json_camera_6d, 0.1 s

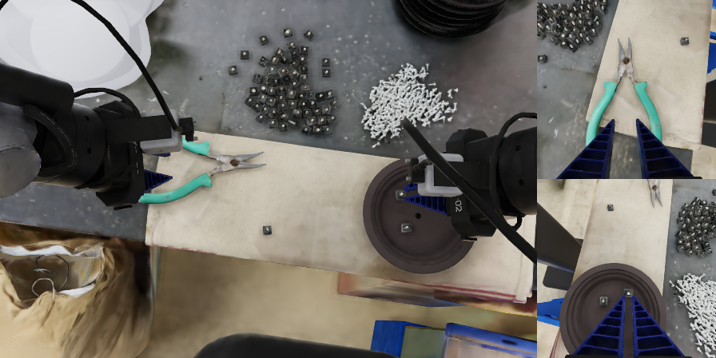R 175 18 836, -62 16 77, -3 -98 18, 11. L -131 -17 863, 52 10 85, 11 98 -19, 29. Camera 875, 6 -20 -98
{"right": {"position": [0.175, 0.018, 0.836], "rotation": [-0.785, -0.093, -0.613, -0.027, -0.982, 0.185], "gripper": 0.011}, "left": {"position": [-0.131, -0.017, 0.863], "rotation": [0.845, -0.190, -0.499, 0.110, 0.976, -0.187], "gripper": 0.029}}

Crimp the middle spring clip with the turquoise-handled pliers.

{"right": {"position": [0.188, 0.025, 0.838], "rotation": [-0.786, -0.112, -0.607, -0.008, -0.981, 0.192], "gripper": 0.000}, "left": {"position": [-0.132, -0.015, 0.871], "rotation": [0.845, -0.193, -0.498, 0.112, 0.976, -0.189], "gripper": 0.028}}
